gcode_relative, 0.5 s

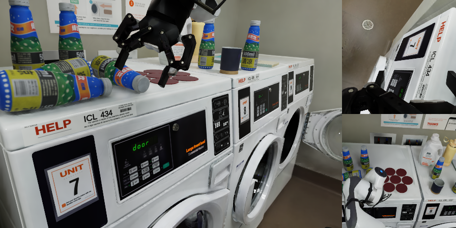R 520 153 64, 5 51 -86, 92 32 24, 85. Camera 202 432 145, 61 -72 -33, -75 -66 5

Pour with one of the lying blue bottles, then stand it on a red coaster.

G91 G1 X58.7 Y15.2 Z13.1 A3.3 B2.6 C-10.7 S84.6
